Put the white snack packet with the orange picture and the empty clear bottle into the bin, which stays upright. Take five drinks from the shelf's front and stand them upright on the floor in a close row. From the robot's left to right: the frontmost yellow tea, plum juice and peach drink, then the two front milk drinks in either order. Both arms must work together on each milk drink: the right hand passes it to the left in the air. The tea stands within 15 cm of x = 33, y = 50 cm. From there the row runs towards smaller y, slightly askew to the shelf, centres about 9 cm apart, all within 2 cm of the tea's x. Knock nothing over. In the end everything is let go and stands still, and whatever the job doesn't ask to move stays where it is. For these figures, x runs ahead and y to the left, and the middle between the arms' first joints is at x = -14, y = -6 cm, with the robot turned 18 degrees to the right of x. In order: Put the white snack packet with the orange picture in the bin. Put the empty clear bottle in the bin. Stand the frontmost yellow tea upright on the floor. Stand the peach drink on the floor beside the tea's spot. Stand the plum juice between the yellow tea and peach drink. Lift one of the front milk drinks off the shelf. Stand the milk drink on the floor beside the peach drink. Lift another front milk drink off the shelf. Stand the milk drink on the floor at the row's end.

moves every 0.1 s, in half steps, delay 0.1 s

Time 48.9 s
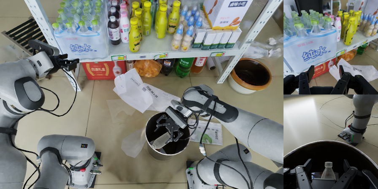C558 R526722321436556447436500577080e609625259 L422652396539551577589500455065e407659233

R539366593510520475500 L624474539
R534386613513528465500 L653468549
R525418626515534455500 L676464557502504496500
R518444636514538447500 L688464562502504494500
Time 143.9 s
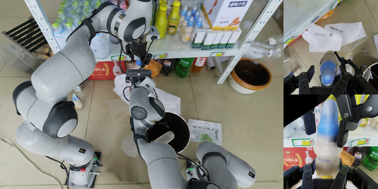C558 R498691408499537593600500501055e541656244 L498675405497600501585504448065e426620312

L508498499
L504498500
hold
L502500500500500500460
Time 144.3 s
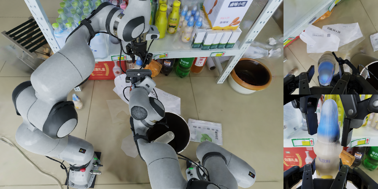C558 R498691408499537593600500501055e541656244 L499674405500600500585500447065e426620312

L500500500500500500460
L500500500500500500460
L500500500500500500460
L500500500500500500460
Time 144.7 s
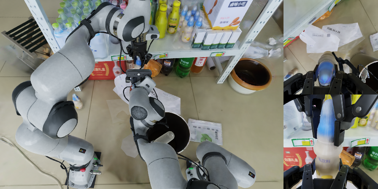C558 R498691408499537593600500501055e541656244 L499674405500600500585500447041e426620312

L500500500500500500460
R500498500500500500525 L500500500500500500460
R500498500500500500525
R500498500500500500525
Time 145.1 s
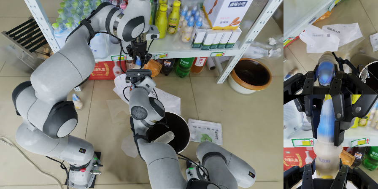C558 R498691408499537593600500501059e541656244 L499674405500600500585500447041e426620312

R500500500500502500517
R501502486
R500498470 L502496500
R502486440 L502496500
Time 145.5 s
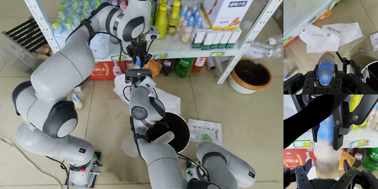C558 R498690408498536593600500502080e542656243 L498675405500600500585500447041e426620312

R508474414
R518466393
R525458381
R555464408502506496500 L494500496500506500490
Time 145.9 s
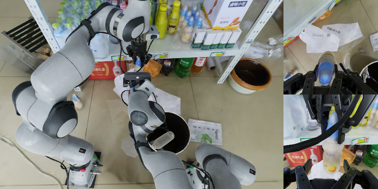C558 R496686397496539592600502504080e550655236 L499675405500600500585500447041e426620311

R585472438502506496500 L486502493500510500490
R626488483500506496500 L469506486500522502490
R655504513496506496500 L452512476500530502490
R678514533492504495500 L430518467500542502490
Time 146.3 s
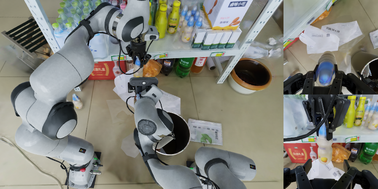C558 R505682387496540591600501504080e562656227 L497675404500600500580500440041e426620310

R686520537490502497500 L415520458502550500490
R684530537486498499500 L399532455502558500490
R678536537484496501500 L389540452502562498490
R666538534482494501500 L381560455502566498490
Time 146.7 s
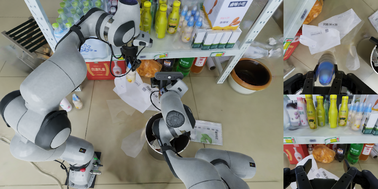C558 R535681394500543590600499501080e570650227 L486677400499600500561500421041e422620301

R656536535484494501500 L377576459502566498490
R628530529486494501500 L374600465500568498490
R606524526488494499500 L372616469500568498490
R573516519492496499500 L371630477500568500490
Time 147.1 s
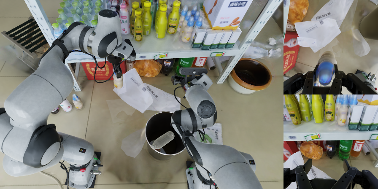C558 R561685399498550587600500502080e582640233 L467688396500600500530500405041e416620289

R549508514496496498500 L371636483502568502490
R524504508 L370640491504566504490
R506502504 L372640495504564504490
L378640501504558504490
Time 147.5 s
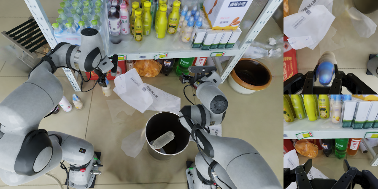C558 R570687401497553585600501504080e587637236 L447708395502600499497499400041e410622283

R494500500 L381640509504556504490
R496498500 L393636516502550504490
R496498500 L400632525502546506490
L417620534499536508490
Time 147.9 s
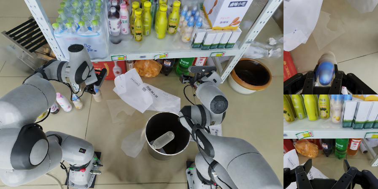C558 R570687401496553585600500504080e587636236 L428729396504600502470503405041e407622284

L429608539497530510490
L447584536495522510490
L458566531495516510490
L472540524495510510490
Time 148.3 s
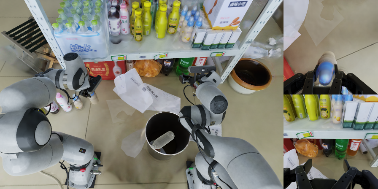C558 R570687401496552585600499505080e587636236 L419743400504600502458504409041e407620293

L481522519497508510490
L487508515497506508490
L489502513497506508490
L489502511497506508490
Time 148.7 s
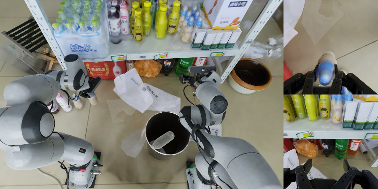C558 R570687401496552585600499505080e587636236 L418747401504600502457503410041e408620297

L489504509497506508490
L491506507498504506490
L496506506496502504490
L500506502
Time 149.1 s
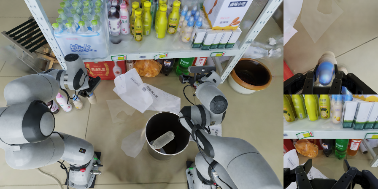C558 R569687401496552585600500504080e587636236 L416747402501600502455502411041e408620298

L502502500
hold
hold
L500498496
